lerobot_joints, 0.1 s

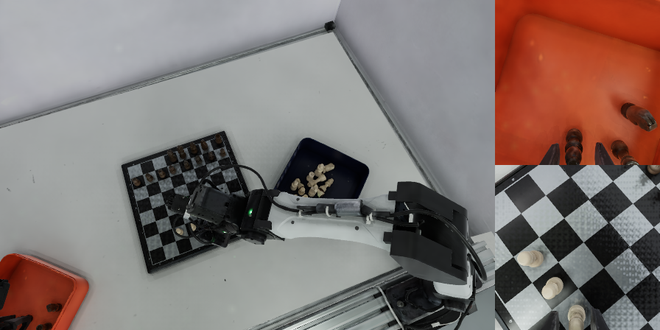R joints 53 124 87 -21 1 2, 315 22 47, 32 42 -85, 79 -62 0, 26. L joints 22 77 34 -28 19 43, 254 448 45, 38 -19 -90, -42 -91 1, 27. Camera 127 -12 771, 36 -14 -92, -36 -93 0
{"right_j1.pos": 53.3, "right_j2.pos": 124.3, "right_j3.pos": 87.1, "right_j4.pos": -20.8, "right_j5.pos": 0.8, "right_j6.pos": 1.5, "right_grip.pos": 27, "left_j1.pos": 22.1, "left_j2.pos": 77.3, "left_j3.pos": 33.7, "left_j4.pos": -28.2, "left_j5.pos": 18.7, "left_j6.pos": 42.9, "left_grip.pos": 29}

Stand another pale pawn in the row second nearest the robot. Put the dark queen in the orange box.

{"right_j1.pos": 53.2, "right_j2.pos": 122.5, "right_j3.pos": 87.8, "right_j4.pos": -23.1, "right_j5.pos": 0.5, "right_j6.pos": 1.0, "right_grip.pos": 28, "left_j1.pos": 22.7, "left_j2.pos": 73.8, "left_j3.pos": 36.5, "left_j4.pos": -34.2, "left_j5.pos": 19.0, "left_j6.pos": 43.4, "left_grip.pos": 30}
